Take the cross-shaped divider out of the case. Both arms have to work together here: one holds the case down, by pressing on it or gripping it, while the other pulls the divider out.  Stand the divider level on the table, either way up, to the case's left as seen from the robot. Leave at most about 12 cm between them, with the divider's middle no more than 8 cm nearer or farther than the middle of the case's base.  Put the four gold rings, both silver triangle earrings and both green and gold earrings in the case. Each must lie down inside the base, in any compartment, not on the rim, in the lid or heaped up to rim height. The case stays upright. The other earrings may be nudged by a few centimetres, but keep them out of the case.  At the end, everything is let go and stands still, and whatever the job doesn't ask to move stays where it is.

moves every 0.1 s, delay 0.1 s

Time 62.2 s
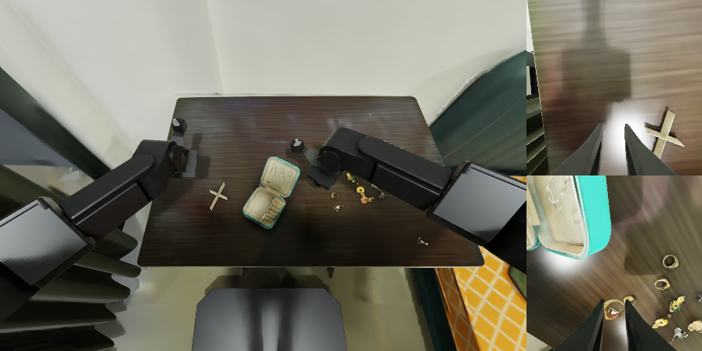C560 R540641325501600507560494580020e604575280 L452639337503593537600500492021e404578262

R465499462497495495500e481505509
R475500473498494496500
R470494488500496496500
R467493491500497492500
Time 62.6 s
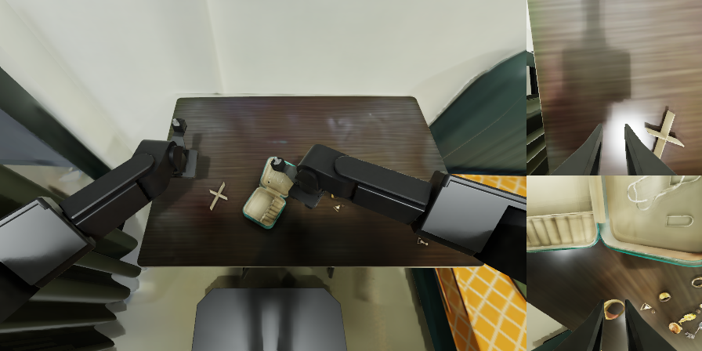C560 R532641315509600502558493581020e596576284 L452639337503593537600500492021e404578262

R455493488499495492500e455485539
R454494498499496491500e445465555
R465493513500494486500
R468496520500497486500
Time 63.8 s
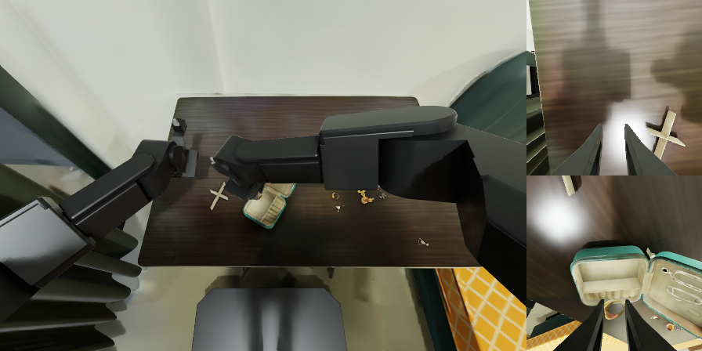C560 R501642318527596497551488585020e557560306 L452639337503593537600500492021e404578262

R506509505502500498500
R503509502
R504511500e489494502
R505512500e488493502
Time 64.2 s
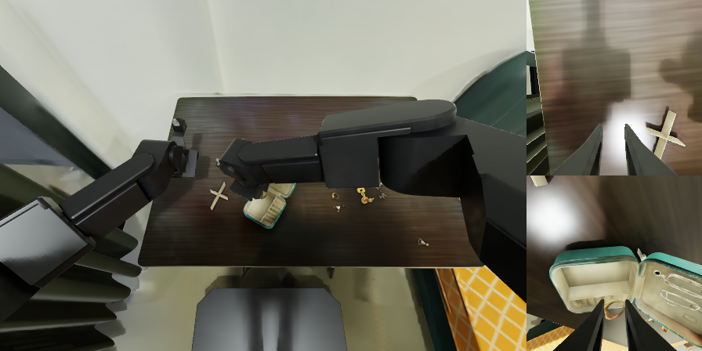C560 R504646319527596497553488584020e555558307 L452639337503593537600500492021e404578262

R505508504503497496500
R500503506502499498500
R499502503
R499501503
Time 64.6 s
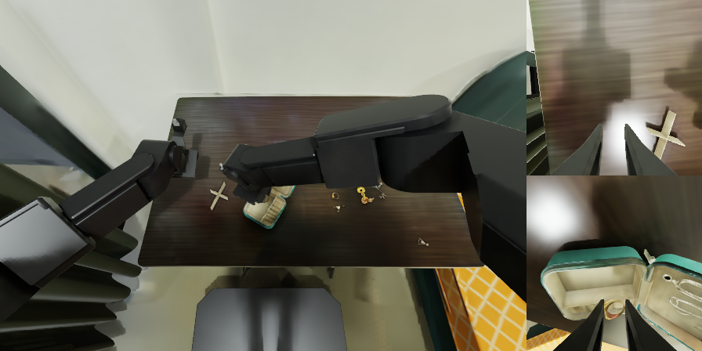C560 R505648319529596498551486585020e554557307 L452639337503593537600500492021e404578262

R499501503
R498501503
R499501503
hold
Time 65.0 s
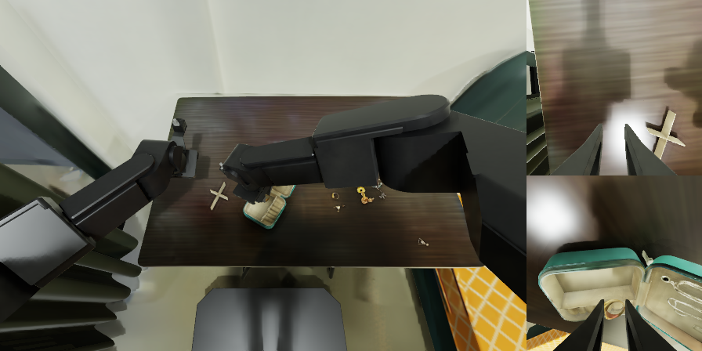C560 R505648319530595498551486585020e553557307 L452639337503593537600500492021e404578262

hold
hold
hold
hold
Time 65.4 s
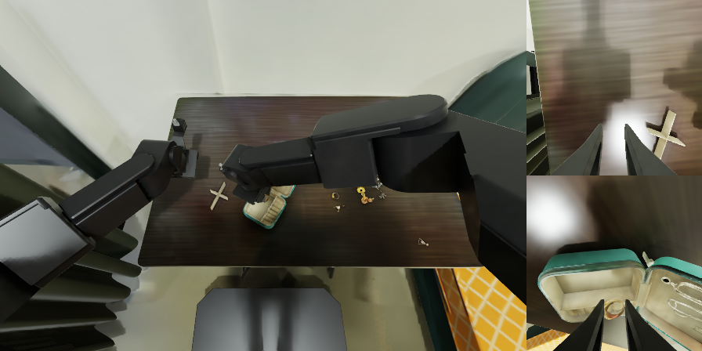C560 R505648319530595499551485585020e553557307 L452639338503593537600500492021e404578262

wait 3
R501505501501499500500
R501509502501498500500
R502509500
R503509497
R503510495
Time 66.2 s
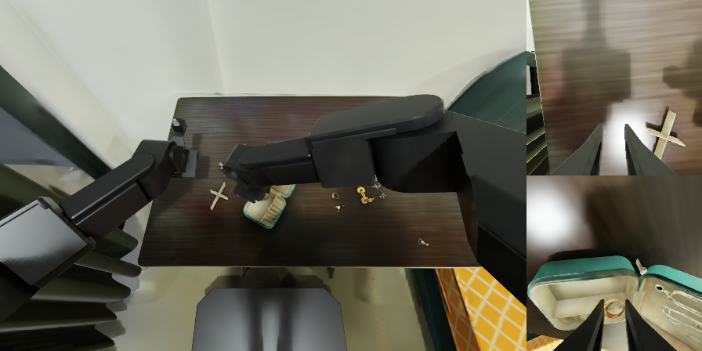C560 R505650322530595502549483585020e552557307 L452639338503593537600500492021e404578262

R503512493
R503511492
R502511491
R502512491e497504497
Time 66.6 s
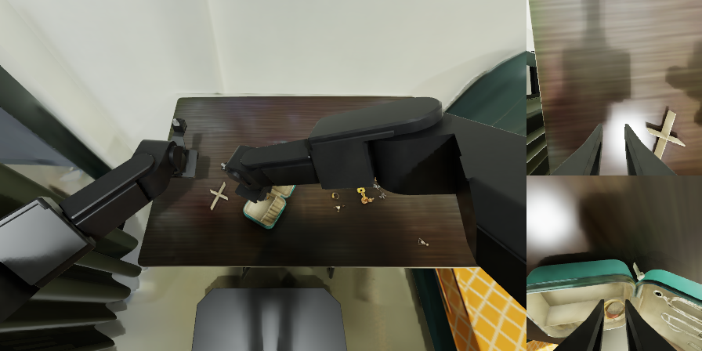C560 R506651323530595502549483585020e552558307 L452639338503593537600500492021e404578262

R502511491
R502508490
R500505492497501500514
R500505491497500500508
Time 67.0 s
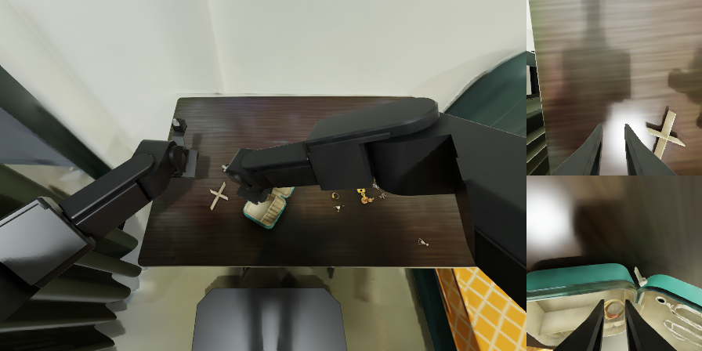C560 R507653323531595503548482586024e551558306 L452639338503593537600500492021e404578262

R500505492
R501504493
R501503495
R501502497
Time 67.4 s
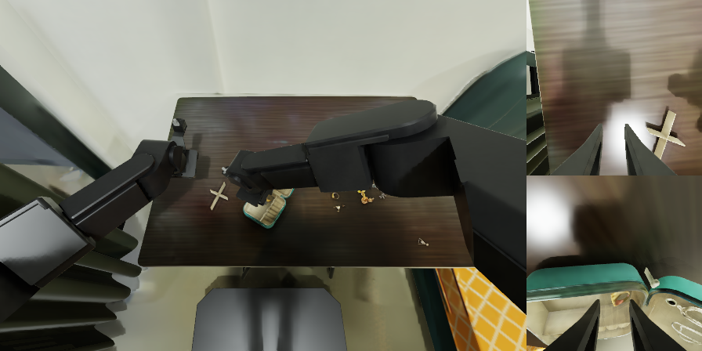C560 R507654321530595501549484586029e551559306 L452639338503593537600500492021e404578262

hold
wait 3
R500489498500498503500
R499479497500496505500
R507468494500497506500
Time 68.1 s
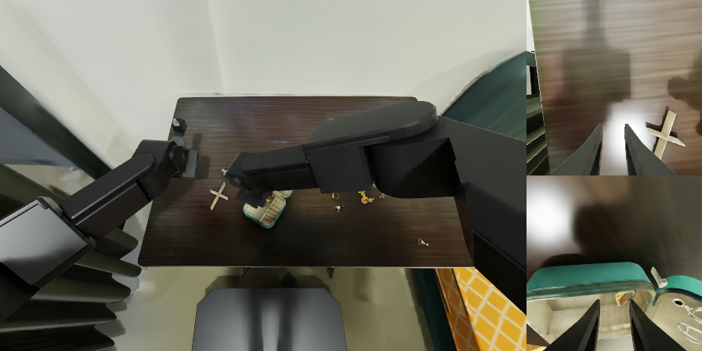C560 R506654318528596500546487588029e554558307 L452639338503593537600500492021e404578262

R518461499502500504500
R526470496501501505505
R527484490501501505505
R530491487501502505500
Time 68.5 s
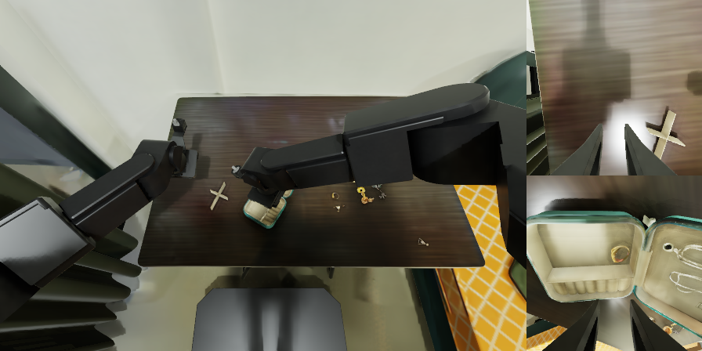C560 R517646315525597499550488586032e567554308 L452639338503593537600500492021e404578262

R518492492501500504500
R520492495501500503500
R525492496502502504500e532492496
R532491493502502505500
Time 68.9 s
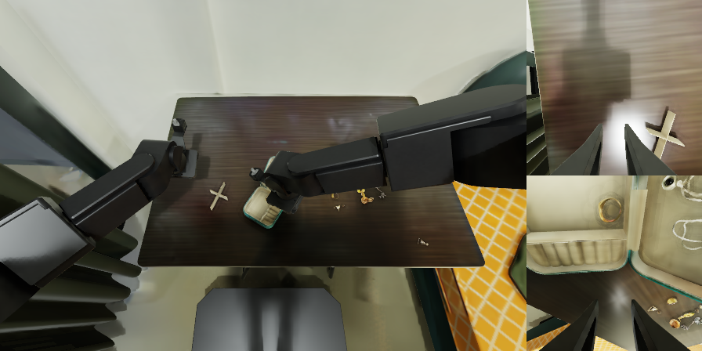C560 R525645311520598499553490584032e579553307 L452639337503593537600500492021e404578262

R526493498501502503500
R523492505501501505500
R521489513502501508500
R533486517502503508500
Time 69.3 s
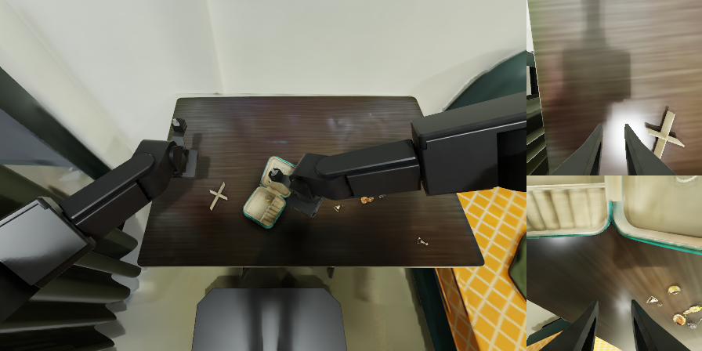C560 R536645310513599498554494584032e591551304 L452639337503593537600500492021e404578262

R526487518502504505500
R519484523503503505500
R514483526503502509500
R526482535504505509500e531484487
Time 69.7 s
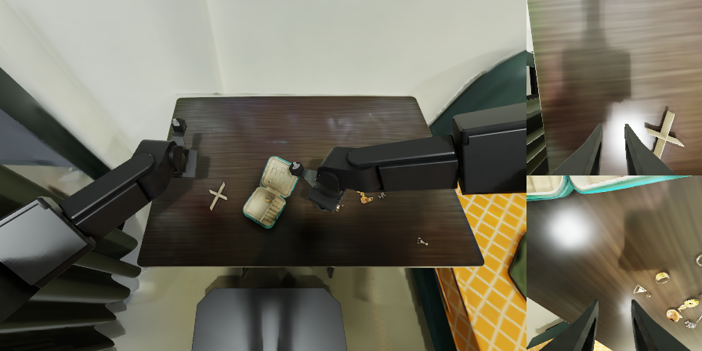C560 R543643313503600497556501583032e602547300 L452639337503593537600500492021e404578262

R529486531504506503500e525488489
R525496529504504500500
R516504523
R517504524
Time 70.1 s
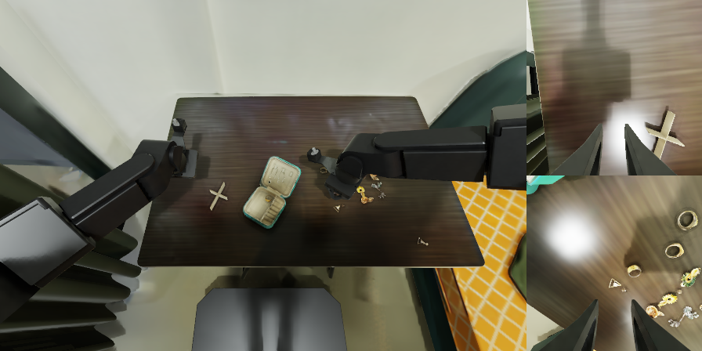C560 R554643321500600498559502580032e609545297 L452639338503593537600500492021e404578262

R512508517502502499500
R505510511
R500511506
R496511502
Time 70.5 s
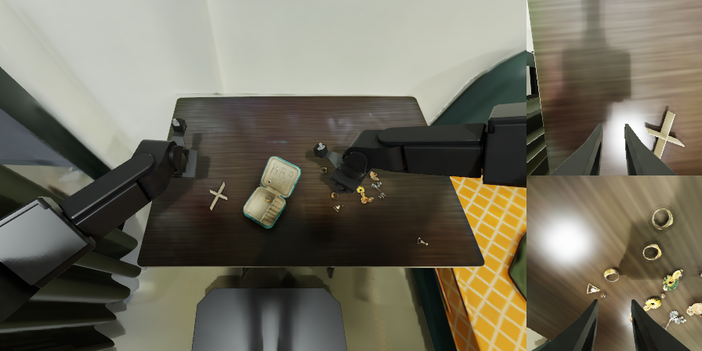C560 R558647326500600500561500579032e608546297 L452639338503593537600500492021e404578262

R497508502
R499507503
R499506503
R498507502
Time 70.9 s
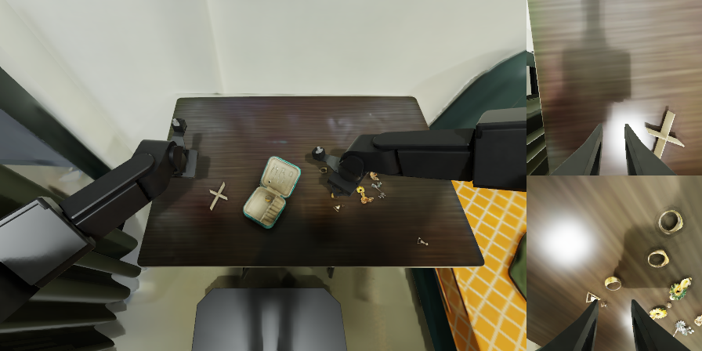C560 R557650326500600499562501579032e606548297 L452639338503593537600500492021e404578262

R498507502
R499505502
R499502502
R499500502
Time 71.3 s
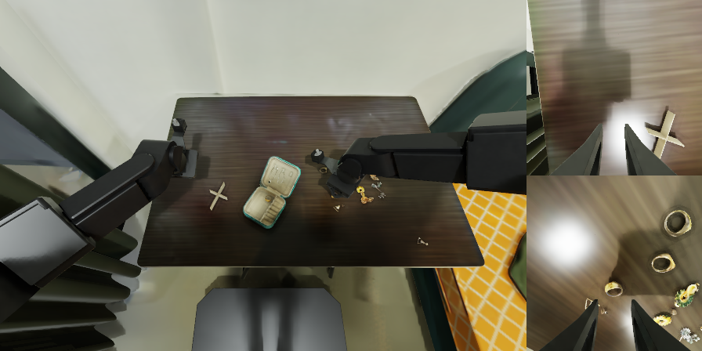C560 R557652326500600499562501578032e605550297 L452639338503593537600500492021e404578262

R498499502e501503498
R498499502
R497499502
R498496505
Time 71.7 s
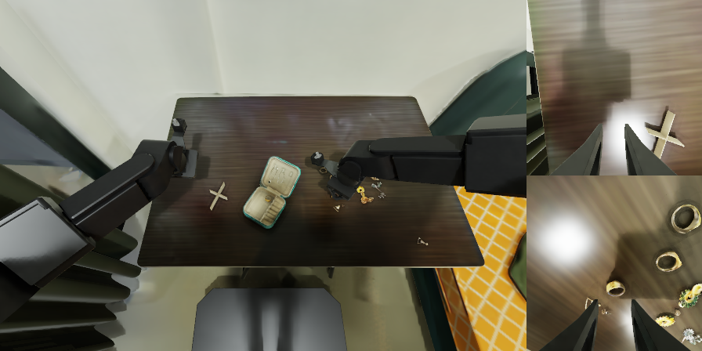C560 R558653325501600499561501579032e606551297 L452639338503593537600500492021e404578262

R498496505
R498496504
R499497503
R499498502
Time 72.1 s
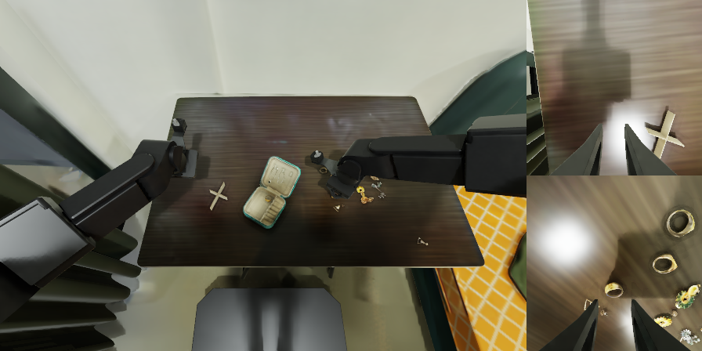C560 R557653326500600500561500579032e605551297 L452639338503593537600500492021e404578262

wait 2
R498504501
R497509501
R498512500
R501515496
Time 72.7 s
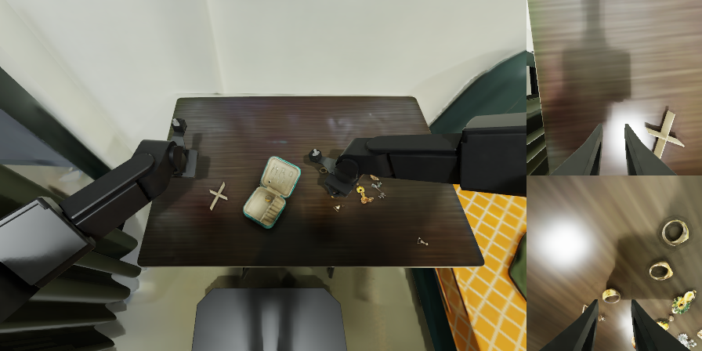C560 R556654328500600501561499580032e604551297 L452639338503593537600500492021e404578262

R503514494
R504512495
R502508495
R503506495
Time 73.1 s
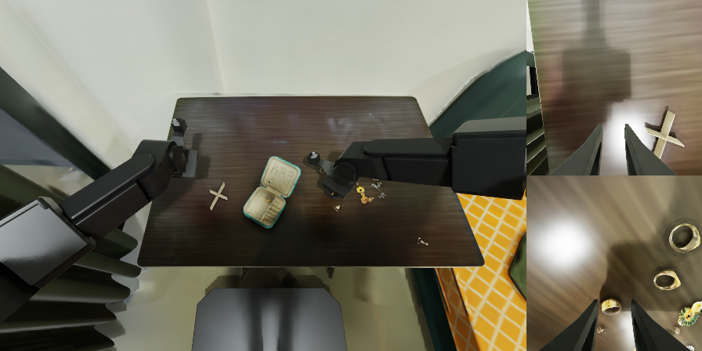C560 R556657328500600501561499579032e603553297 L452639338503593537600500492021e404578262

R502504494
R502504494
R502504494499500500495
R502504494499500500495
R502503495499500499492
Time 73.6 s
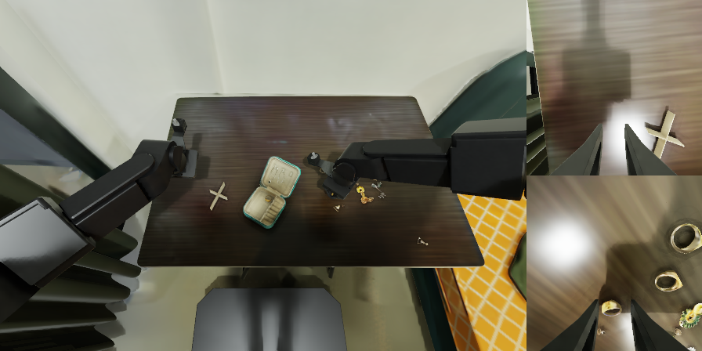C560 R556657327500600501561500579028e602554297 L452639338503593537600500492021e404578262

R502502498500500499492
R501501499500500500492
R501501498500500500492
R501501499500500500492
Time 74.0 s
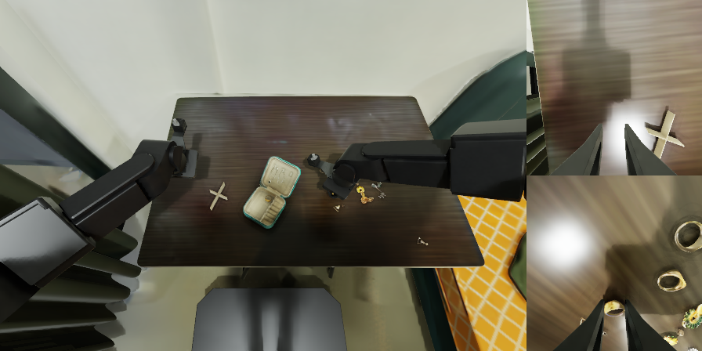C560 R556658327500600501561499579019e602554297 L452639338503593537600500492021e404578262

R501500498500500500492
R501500498500500500495
R500500498500500500506
R500497498
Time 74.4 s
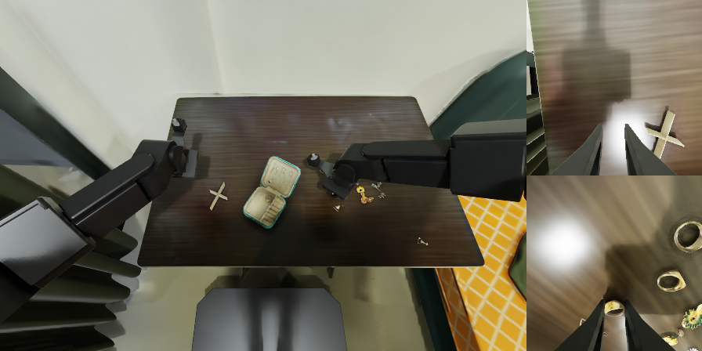C560 R556658327500600501561499579019e602554297 L452639338503593537600500492021e404578262

R501493499
R499484499
R500475500
R500466504
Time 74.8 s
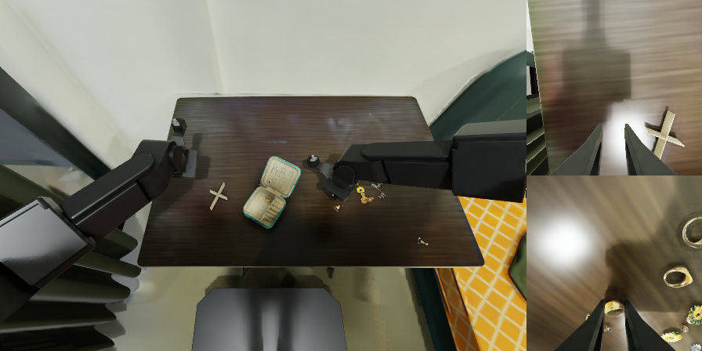C560 R556656324501600499561500579019e604552297 L452639338503593537600500492021e404578262

R498457511
R496467511
R495481509501500503500e507493498
R496489507e504498498
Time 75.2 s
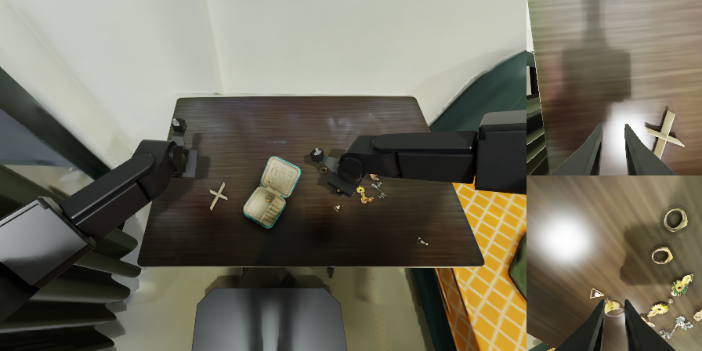C560 R556647324502600499560500580019e608548296 L452639338503593537600500492021e404578262

R499491508
R502496504
R503496504
R501496503
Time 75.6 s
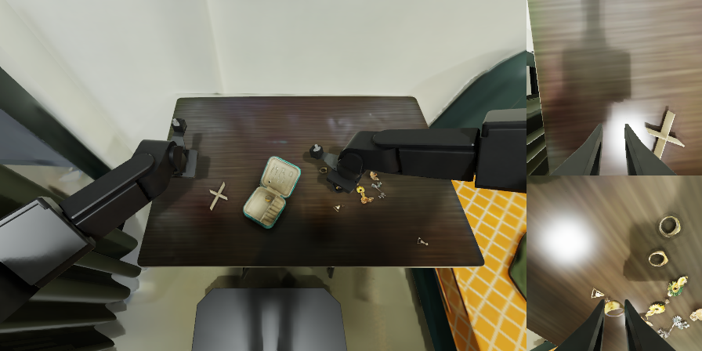C560 R556646326500600500560500580019e608548296 L452639338503593537600500492021e404578262

R500496503
R500497502
R499498502
R499498501
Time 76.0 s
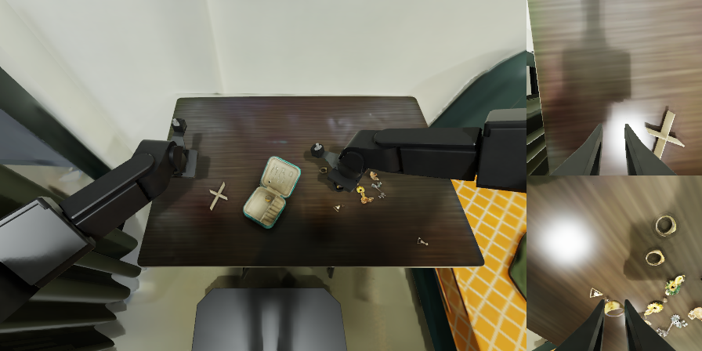C560 R556645326500600500561500579019e608548296 L452639338503593537600500492021e404578262

R499498501
R500498501
hold
R492498496499499499500
R484497491
R470495486497497499500
R460494481495495499500
R461495483496495501500
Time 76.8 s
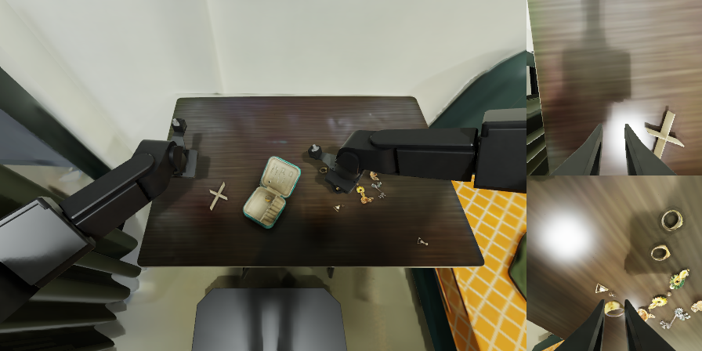C560 R551644323505600497561500579019e606549297 L452639338503593537600500492021e404578262

R463495481495496501500
R467495481495497499500
R465495481495496499500
R457495480494495500500e473511509
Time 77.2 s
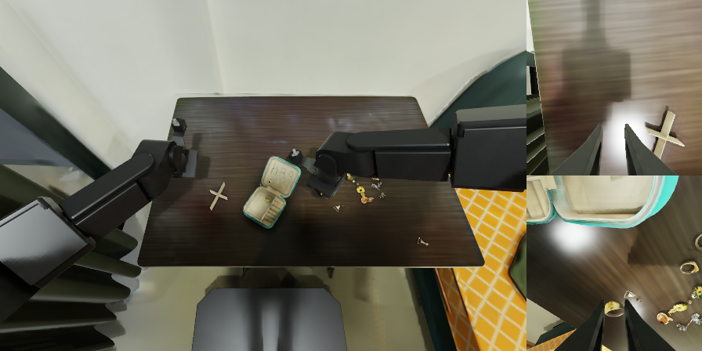C560 R540641317507599491559503581019e598551301 L452639338503593537600500492021e404578262

R458495482494495499500e469510509
R460496484494496499500
R460497490494497499500
R459496497494497499500
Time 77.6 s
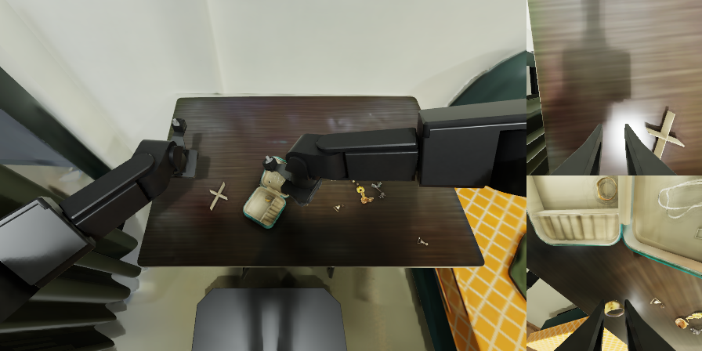C560 R525639311510598483554509584019e587553304 L452639338503593537600500492021e404578262

R463497504495498498500
R464496511496498498500e455490515
R464495515496498497500e452485515
R469493522499497495500
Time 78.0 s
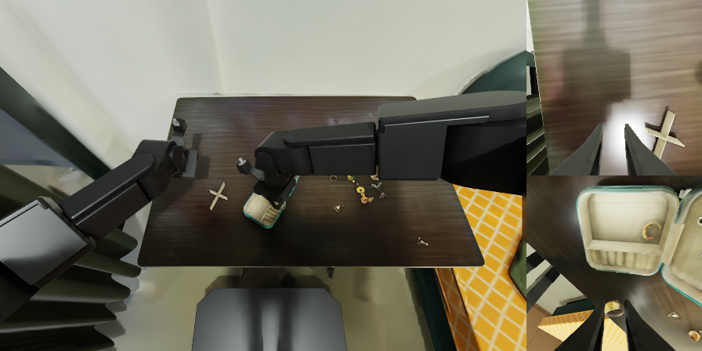C560 R510637312512596475551516585019e573554308 L452639338503593537600500492021e404578262

R470502516
R476510511
R481511507e468496502
R491515500e477497501
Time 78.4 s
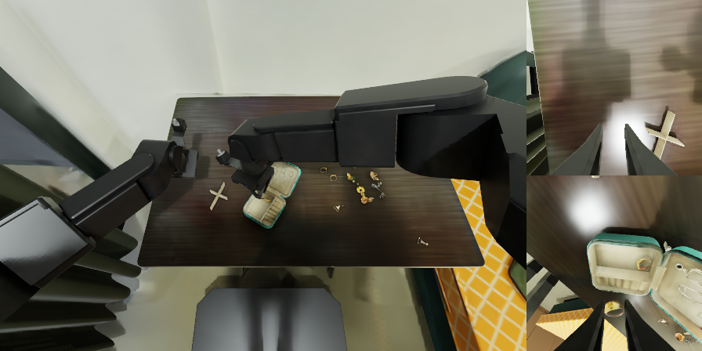C560 R499638316512596473551518584019e560552310 L452639338503593537600500492021e404578262

R502517499501499497500
R504513502
R503512499
R503513495
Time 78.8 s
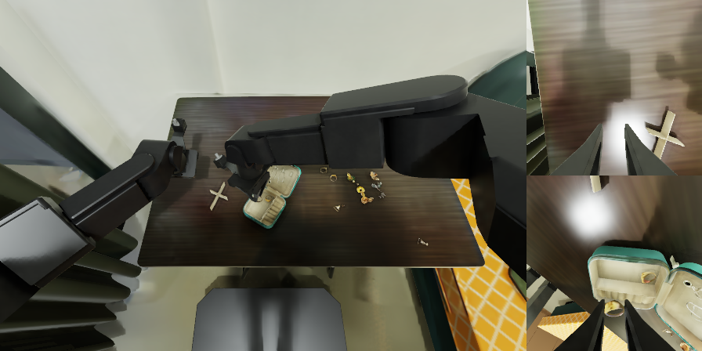C560 R500642316513596475551516584019e556552310 L452639338503593537600500492021e404578262

R502513493
R502513494e491501499
R501512495e490500499
R501509496
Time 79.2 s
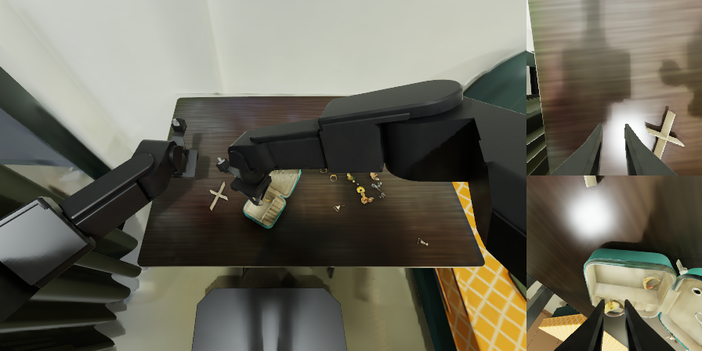C560 R501647314513595473551516584019e555553309 L452639338503593537600500492021e404578262

R499505499
R499503499
R499503498
R499503498
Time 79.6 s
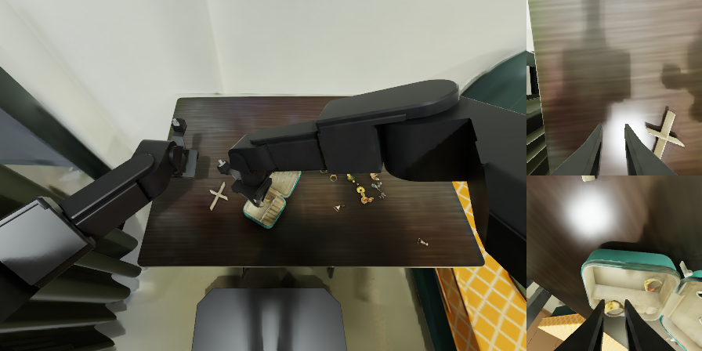C560 R501647315513596474551516584019e554553309 L452639338503593537600500492021e404578262

R499503498
R499503498
R499502498
R499501498
R500501499
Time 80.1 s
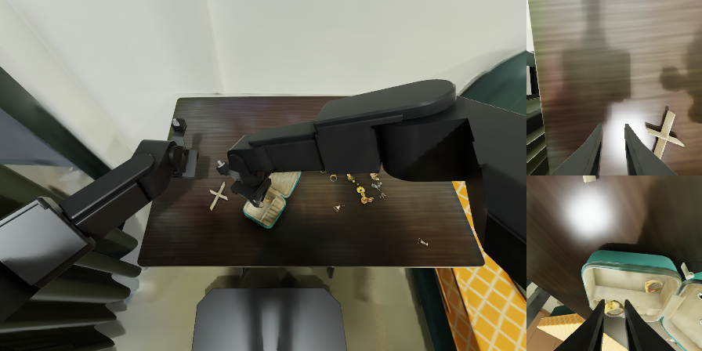C560 R501647315514596474551515585019e553553309 L452639338503593537600500492021e404578262

hold
R500506496
R500510494
R501509494
R501507497
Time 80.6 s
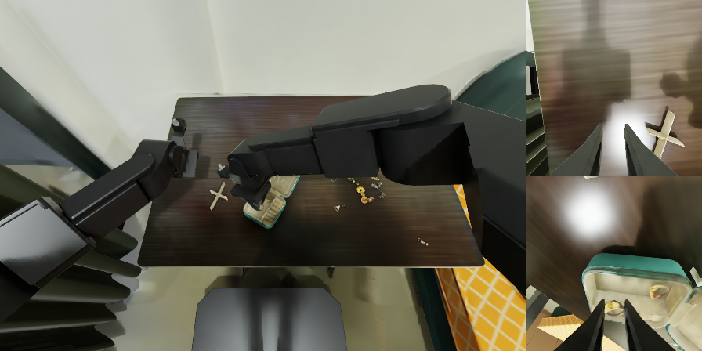C560 R500650312514595473551516584019e553555308 L452639338503593537600500492021e404578262

R501506500
R502507500
R502505499
R502505500
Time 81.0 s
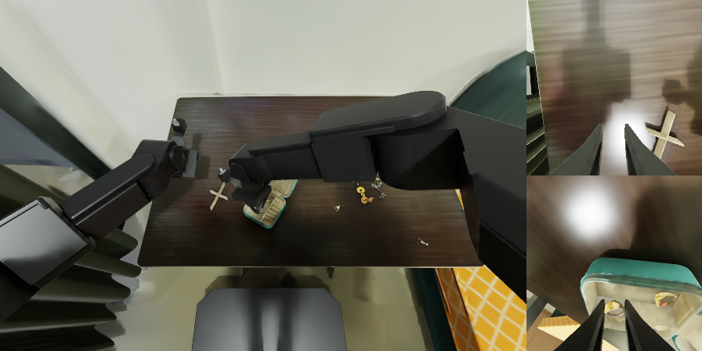C560 R501653312514595473552516584019e552557307 L452639338503593537600500492021e404578262

R501505500
R501505499
R501503499
R501501501501500500514
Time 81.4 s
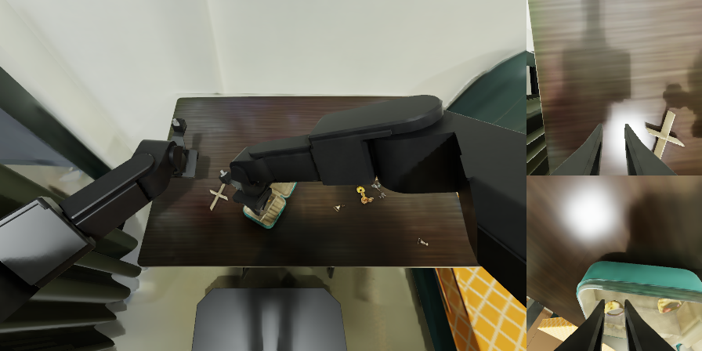C560 R501654311514595473552516584019e552558307 L452639338503593537600500492021e404578262

R501500502501500500508
hold
hold
hold
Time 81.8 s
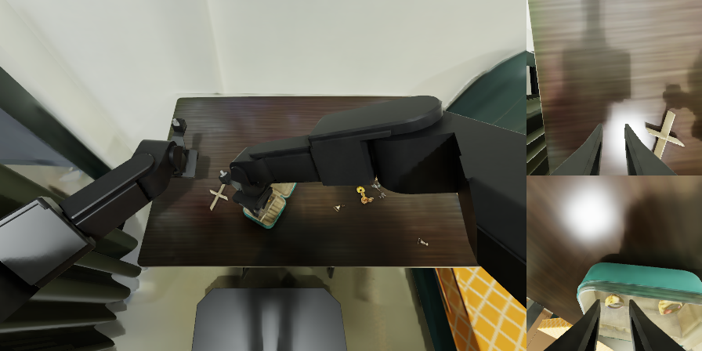C560 R501654311514596474551516584028e552558307 L452639338503593537600500492021e404578262

hold
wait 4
R502489502500497502500
R503478504500495504500
R512468503502498504500
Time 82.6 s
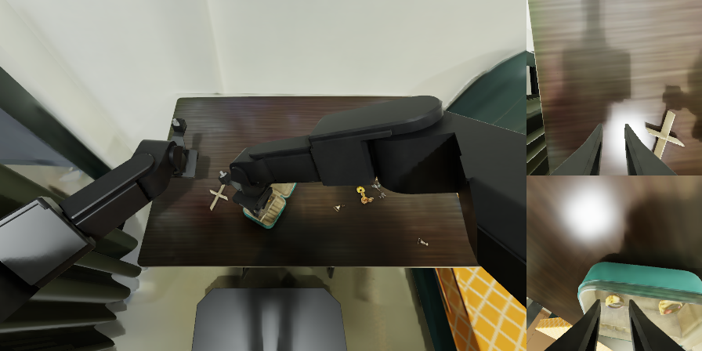C560 R501653310513595473548518586028e555556307 L452639338503593537600500492021e404578262

R524461506504502502500
R531471500503503502506
R531484495503504502506
R532492492504504501505
